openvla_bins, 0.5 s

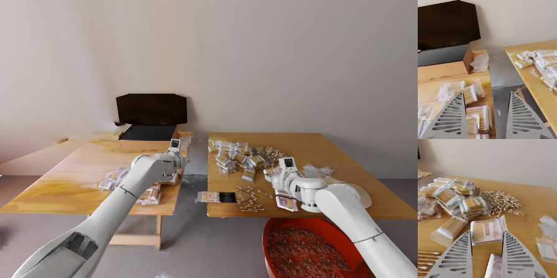R 317 175 817, 6 6 100, 99 -11 -5, 67. L -154 102 892, -2 4 100, 99 15 1, 94. Base. Camera 634, 0 -87 -50

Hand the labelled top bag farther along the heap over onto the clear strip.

149 137 135 115 156 163 103 109 128 142 114 101 94 204 128 128 128
